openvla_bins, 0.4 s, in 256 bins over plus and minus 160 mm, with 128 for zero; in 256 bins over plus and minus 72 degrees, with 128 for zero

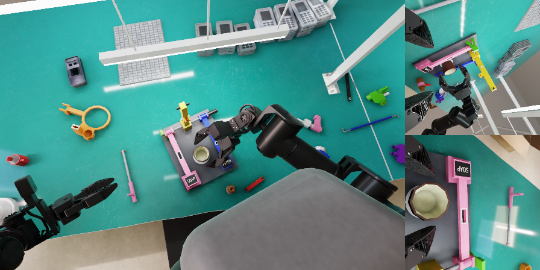R -9 74 833, -63 50 60, -44 -86 25, 82. L -267 143 697, 80 -45 40, 47 4 -88, 71. Camera 861, 0 -27 -96

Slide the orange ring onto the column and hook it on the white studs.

146 114 111 128 128 128 226 128 128 128 128 128 128 198
